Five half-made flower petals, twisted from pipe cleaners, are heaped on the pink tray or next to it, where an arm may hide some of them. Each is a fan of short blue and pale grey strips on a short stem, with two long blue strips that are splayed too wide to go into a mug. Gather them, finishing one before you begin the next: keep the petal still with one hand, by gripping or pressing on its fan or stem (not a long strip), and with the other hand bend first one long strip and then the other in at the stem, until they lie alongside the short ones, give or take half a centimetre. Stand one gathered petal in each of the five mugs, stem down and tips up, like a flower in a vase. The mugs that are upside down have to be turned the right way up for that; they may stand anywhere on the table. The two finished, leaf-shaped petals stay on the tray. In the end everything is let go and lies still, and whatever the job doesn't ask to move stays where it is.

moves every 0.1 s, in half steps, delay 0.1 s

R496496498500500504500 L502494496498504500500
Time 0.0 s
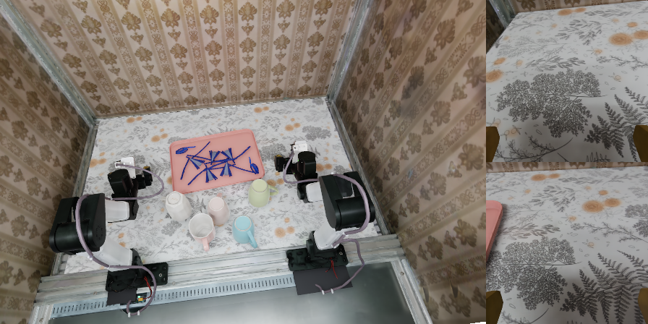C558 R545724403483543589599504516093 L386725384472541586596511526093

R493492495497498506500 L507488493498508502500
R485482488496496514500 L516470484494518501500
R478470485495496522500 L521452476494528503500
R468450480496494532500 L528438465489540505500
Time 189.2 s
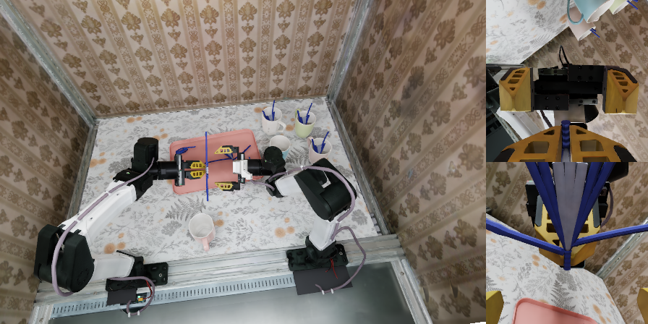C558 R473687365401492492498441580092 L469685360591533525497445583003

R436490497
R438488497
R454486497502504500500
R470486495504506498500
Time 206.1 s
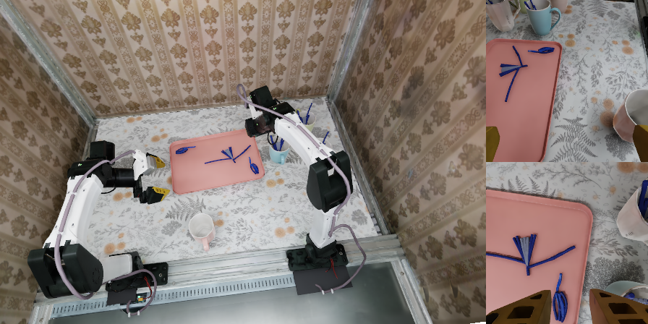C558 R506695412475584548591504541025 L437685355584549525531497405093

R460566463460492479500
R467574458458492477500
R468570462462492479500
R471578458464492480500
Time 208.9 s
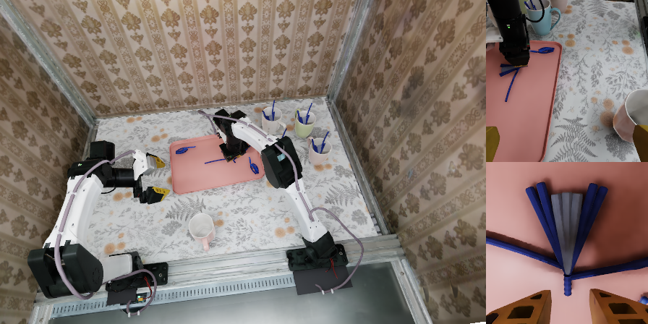C558 R487735405494600507586502552025 L437685355584549525531497405093

R502500496
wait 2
R500502500
R498504498
R498510498498500500500
R498516498496502498500
R498516498
R498520498
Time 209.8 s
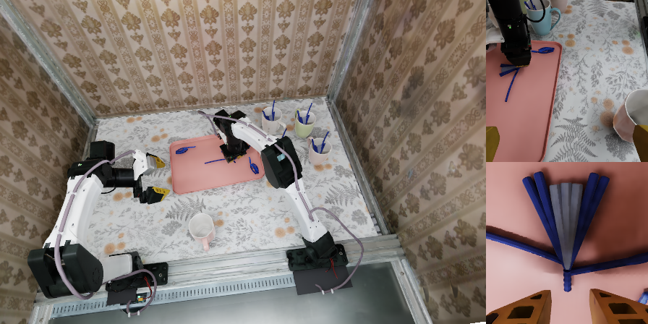C558 R488736404495600506586502551025 L437685355584549525531497405093

R498516500
R496514500
R496514502498500500500
R498514502
R498514502
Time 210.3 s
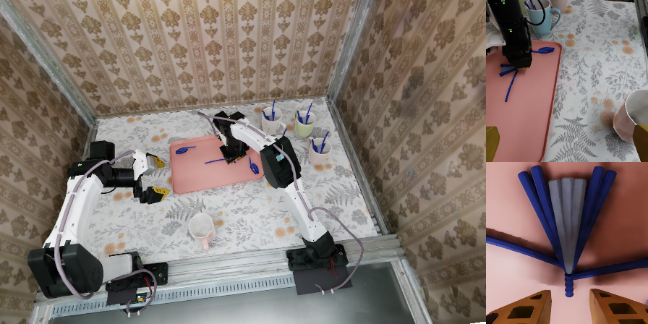C558 R488738404496600504586501551025 L437685355584549525531497405093

R498506502
R496502504
R496502504
R498502502
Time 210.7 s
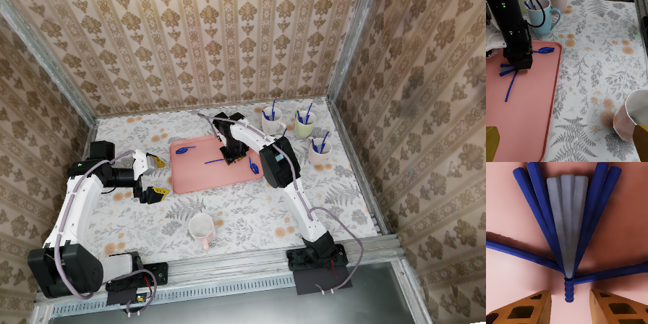C558 R488739403496600504586501551025 L437685355584549525531497405093

hold
hold
R498502502
R498502502
R500504502
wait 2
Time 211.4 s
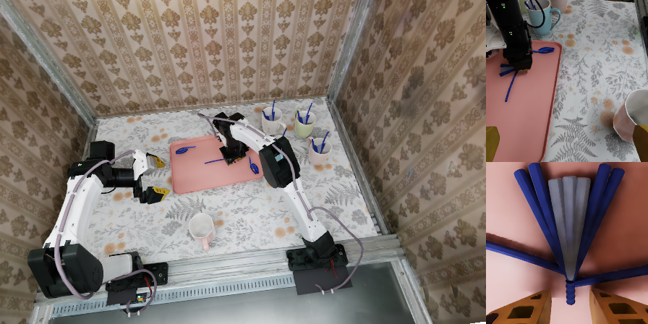C558 R488739403496600503586502551025 L437685355584549525531497405093

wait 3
R500502502500500500475
R498502502500500500475
R500502502500500500492
hold
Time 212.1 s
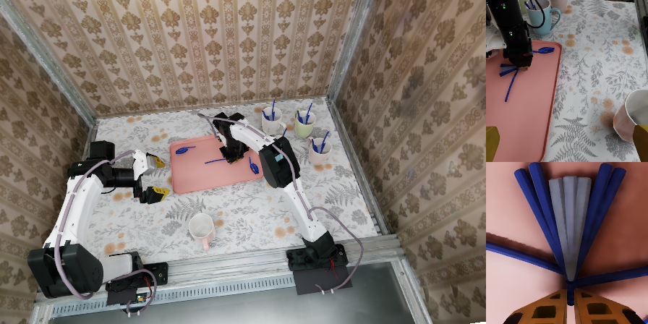C558 R488739403496600503586502551003 L437685355584549525531497405093

hold
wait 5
R500494500
R500488500502500500498
R500472500504500502498
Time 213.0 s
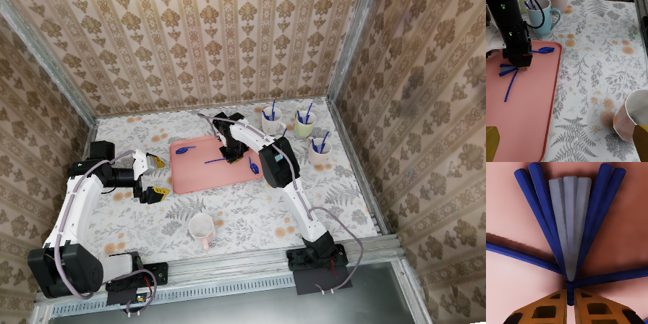C558 R487739404496600504586502551003 L437685355584549525531497405093

R500456498
R501438494509496509498
R499420488512494516498
R498410480517488526498
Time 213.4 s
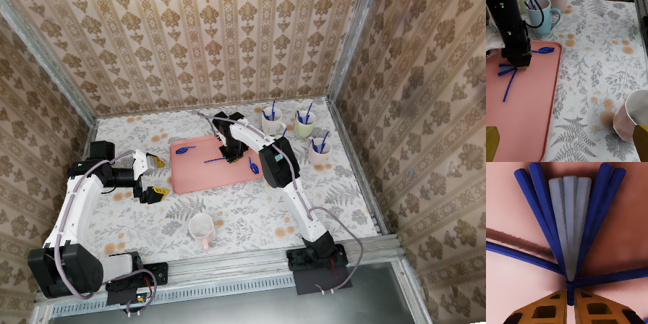C558 R487739404495600504586502551003 L437685355584549525531497405093

R492396481524482537498
R484394484531476548498
R477400489534472554498
R479408491534470556498 L510504497502500498500
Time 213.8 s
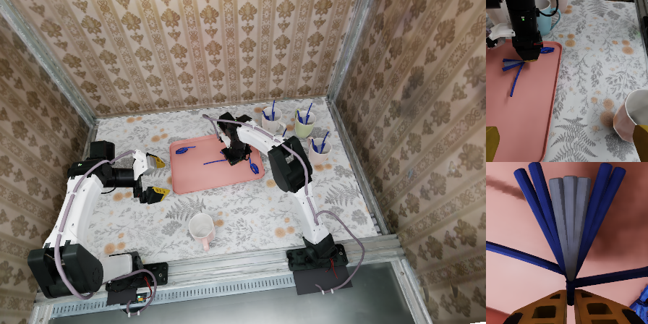C558 R488731397482598506582511557003 L437685355584549525531497405093

R479410493536470557498 L523506497
R479408490538470557498 L548514489505500491500
R480404486540468557498 L570526486504500486500
R480400484542468557498 L582530504507500479500
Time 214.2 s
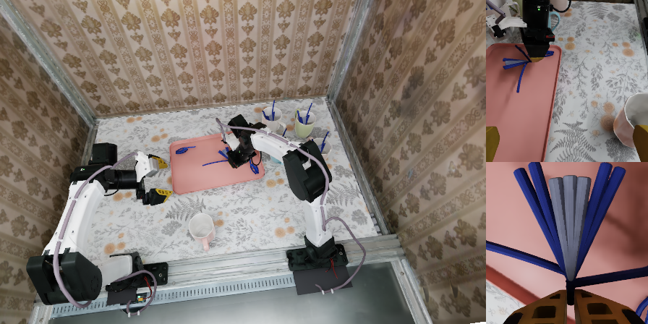C558 R487726392460591511571523567003 L441686353584547526530499405093

R482398484542468555498 L583524530509498475500
R483412492535474544498 L559512543509494479500
R483414490535474542498 L547506564510494479500
R485416486535474544498 L543504582513498477500
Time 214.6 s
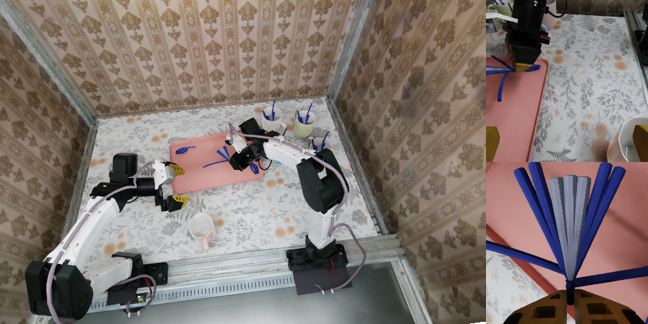C558 R486719388441580514558529577003 L453691352589539524527497404093

R492422481532476540498 L541514577510500479500
R492414483534476540498 L542516575509506477500
R490412483536476540498 L537504577513508475500
R495414477535476542498 L537502583515512474500
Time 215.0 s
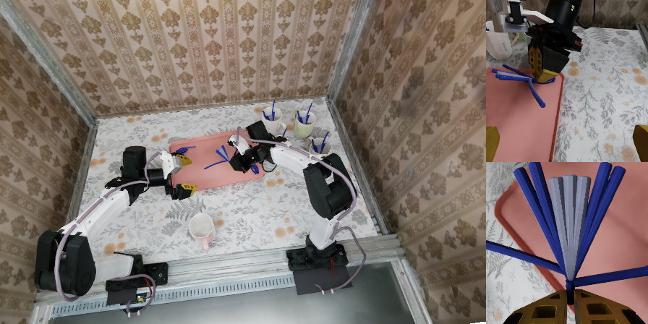C558 R486715385429569514546531583003 L457695365591531527529497404093

R495414471535474544498 L541496583515514472500
R496410469537474547498 L542482587522516468500
R495414473535476542498 L540470571523514473500
R496408467539474545498 L542466539524518471500
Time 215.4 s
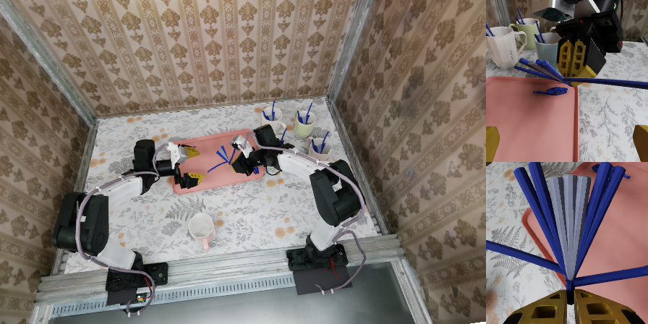C558 R486710381418556511534531589003 L461701379595521525527494404093

R498404464543470549498 L543466511522520470500
R503404454545468549498 L544466469520522470500
R506404450545468549498 L542472434515522474500
R505412458541474543498 L533478427510520479500
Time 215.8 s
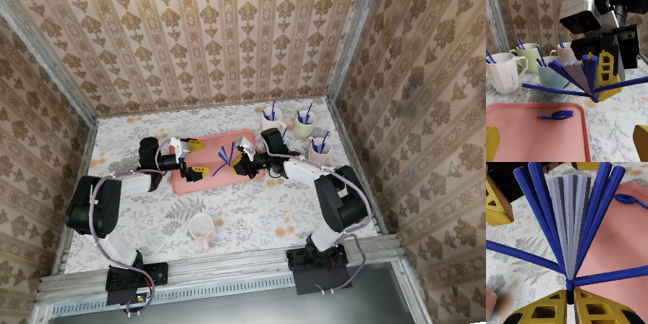C558 R486704376408539507519528594003 L466698382598507520520498402093

R505416458542474541498 L534480430508518483500
R507420459538476539498 L533476437508514485500
R511424457536478536498 L535484438506512487500
R510430463531484530498 L528488449505508489500
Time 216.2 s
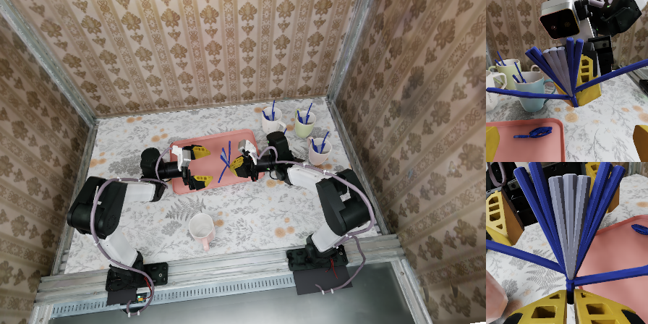C558 R485699371403524500505520598003 L471696372599499512512499401093

R512432465529486528498 L526486465505504491500
R512436467527486525498 L525488475505502493500
R514442467525488523498 L525492479503500494500
R514446469524488521498 L522496482
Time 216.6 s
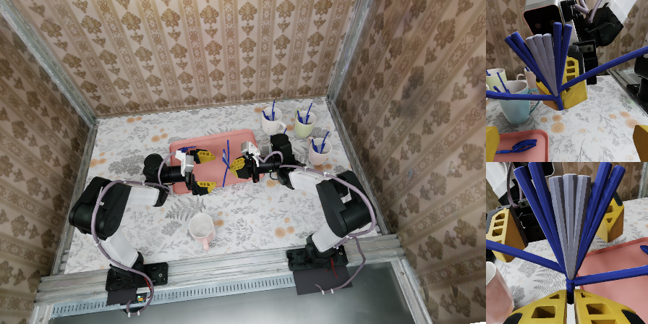C558 R486695368401515495497513599003 L475694367600496507507501400093

R513450471522490519498 L520498486498496496500
R513454473520492518498 L519498490500496496500
R513458473518494516498 L519496494500496496500
R513460473516494516498 L521496496500496496500
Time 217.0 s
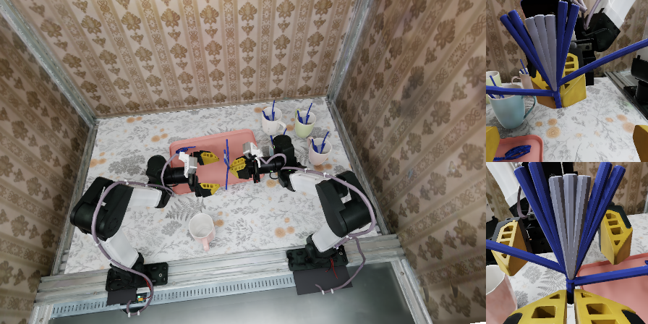C558 R486692366401509491492508599003 L478694365600495505505501400093

R512464479515496512498 L516498498500494496500
R512468483513496510498 L512498501500494496500
R512474485511498507498 L506498503500494496500
R512476487511500507498 L506498503500494496500
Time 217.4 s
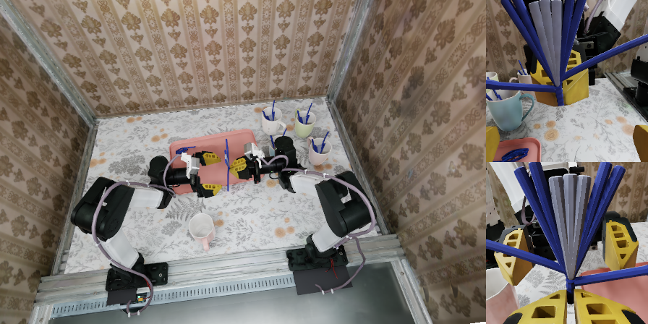C558 R486690365401505489490505599003 L480694365600495505506501400093

R512478487511500507498 L506498501
R512480487509500505498 L506498501
R511480489509500505498 L504502500
R507480493507500505498 L502506498
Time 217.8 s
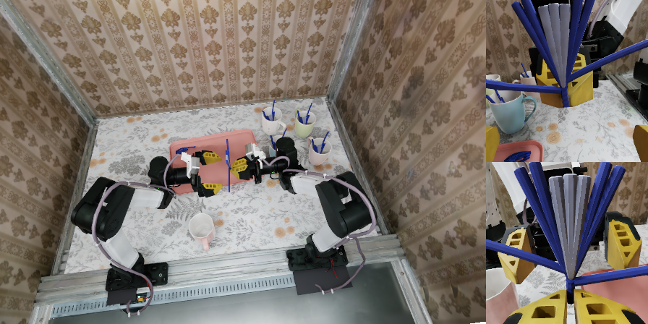C558 R487689364401504489489503599003 L480693365600494507507502400093

R505490495 L500508498
L500510498
L500510500
L500508500
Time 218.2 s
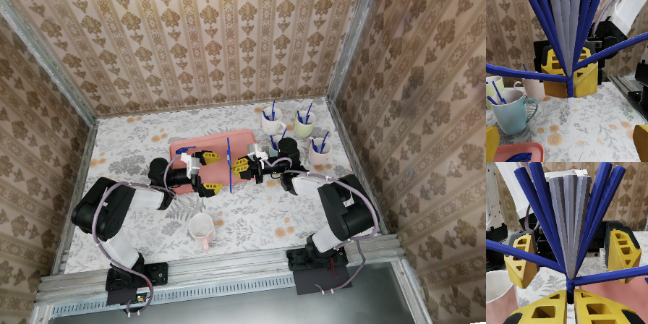C558 R488687363401503489489500599003 L480693365599493508508502400093

L500504500
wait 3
L510500499
L520500500500502502500
L542500503
